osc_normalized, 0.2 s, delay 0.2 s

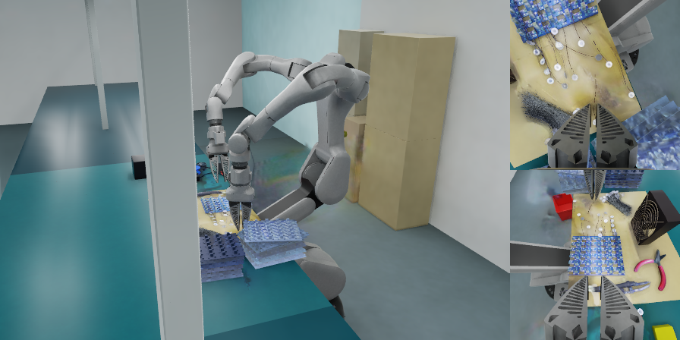R 461 -124 81, 4 42 -91, 100 -9 0, 29. L 492 251 31, -1 0 -100, -90 44 1, 12. Camera 961 1687 809, -32 -88 -34, -94 34 0

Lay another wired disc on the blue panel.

[0.003, -0.002, 0.000, 0.000, 0.002, -0.004, 0.50, 0.004, 0.007, -0.055, 0.000, 0.000, 0.000, 0.78]
